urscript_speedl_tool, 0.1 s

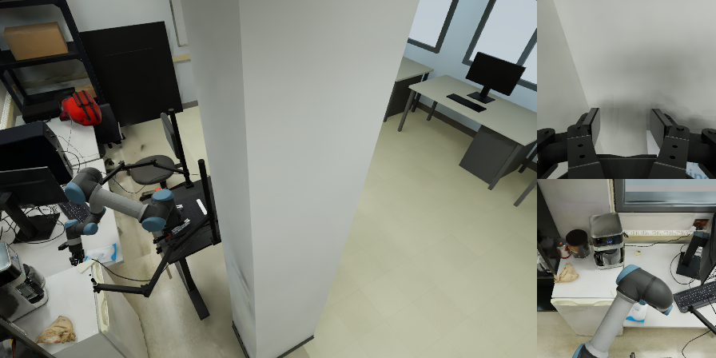R -1226 1711 1052, 6 84 -53, -10 54 84, 45. Camera 1740, 0 67 74, 100 0 0

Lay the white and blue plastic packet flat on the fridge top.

speedl(in_tool([-0.037, 0.015, -0.010, 0.00, -0.07, -0.11]), a=5)
rq_move(120)
